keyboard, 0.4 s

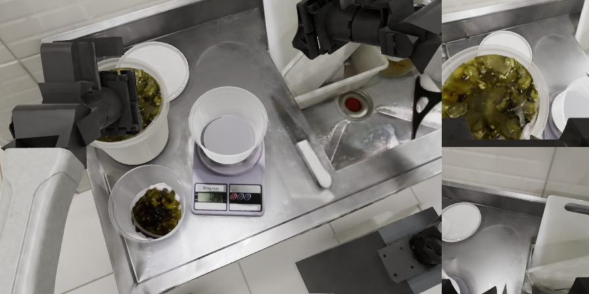R 164 543 450, -48 59 65, 80 0 60, 46. L -167 565 284, 10 77 63, 99 -12 -1, 36. Camera 764, 0 92 38, 100 0 0

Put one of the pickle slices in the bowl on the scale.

R> x1 L> d1 f3 w6 k1 e1 x1
